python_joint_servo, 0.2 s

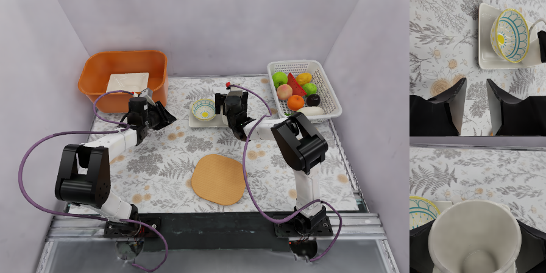R joints 33 120 68 35 29 8, 510 -69 95, 97 5 -25, 5 -100 0, 81. L joints -8 92 49 9 16 -33, 410 183 108, 75 -39 -54, 0 -81 59, 28. Camera -128 24 852, 52 2 -86, 0 -100 -2
right.servo_j([0.570, 2.099, 1.184, 0.617, 0.508, 0.147])
right.gripper.move(0.081)
left.servo_j([-0.138, 1.598, 0.848, 0.152, 0.285, -0.576])
left.gripper.move(0.028)

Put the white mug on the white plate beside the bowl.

right.servo_j([0.573, 2.136, 1.145, 0.899, 0.536, 0.053])
right.gripper.move(0.040)
left.gripper.move(0.029)
